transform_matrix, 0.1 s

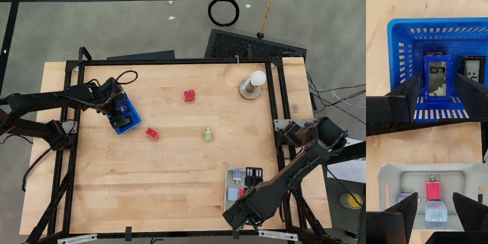R -222 -268 125, -1 -26 -97, -99 11 -2, 44. L 128 249 40, 11 -21 -97, -86 -52 1, 43. Camera -185 -17 996, 26 -1 -97, -2 -100 1
right matrix: -0.109 -0.994 -0.008 -0.222 -0.960 0.107 -0.260 -0.268 0.259 -0.021 -0.966 0.125; gripper: 0.044
left matrix: 0.504 -0.856 0.114 0.128 -0.830 -0.517 -0.210 0.249 0.238 0.012 -0.971 0.040; gripper: 0.043

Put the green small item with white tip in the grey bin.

left matrix: 0.504 -0.856 0.114 0.128 -0.830 -0.517 -0.211 0.249 0.239 0.012 -0.971 0.070
